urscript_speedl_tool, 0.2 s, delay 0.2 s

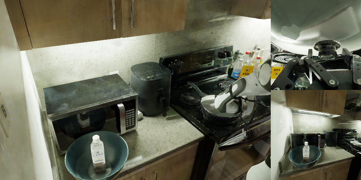R 571 660 1013, 10 72 68, -99 0 15, 66. Camera 827, 0 50 87, 100 0 0

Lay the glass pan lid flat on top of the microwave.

speedl(in_tool([0.000, 0.000, 0.000, 0.00, 0.00, 0.00]), a=5)
rq_move(63)
